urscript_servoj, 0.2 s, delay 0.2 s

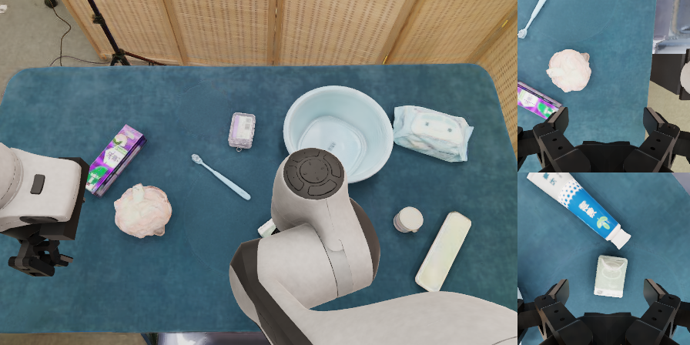R joints -1 -8 25 -158 6 150 109, 360 -98 116, 0 -1 -100, -71 71 -1, 85. L joints -1 -40 1 -154 1 113 44, 327 249 294, -3 1 -100, -100 0 3, 85. Camera 215 -33 807, 37 0 -93, 0 -100 0
servoj([-0.0143, -0.1391, 0.4346, -2.7530, 0.1044, 2.6259, 1.8971]) # right
rq_move(0) # right
servoj([-0.0190, -0.6932, 0.0153, -2.6935, 0.0181, 1.9737, 0.7669]) # left
rq_move(0) # left

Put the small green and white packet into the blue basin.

servoj([-0.0321, 0.0438, 0.4505, -2.7055, -0.0477, 2.7452, 2.1684]) # right
